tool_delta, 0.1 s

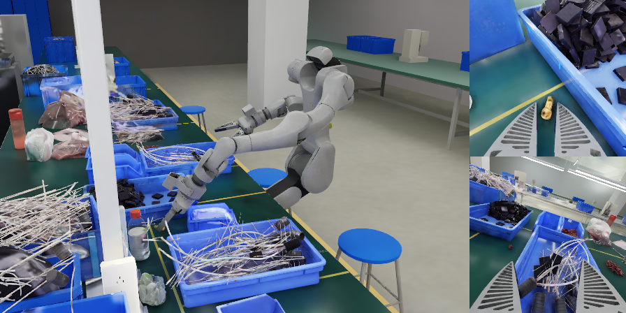R -66 649 2058, -88 39 -29, -41 -30 86, 118. L -274 800 1442, -60 80 10, 17 0 98, 34. Camera 821, 0 34 94, 100 0 0

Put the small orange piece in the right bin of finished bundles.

L499500500500500500492
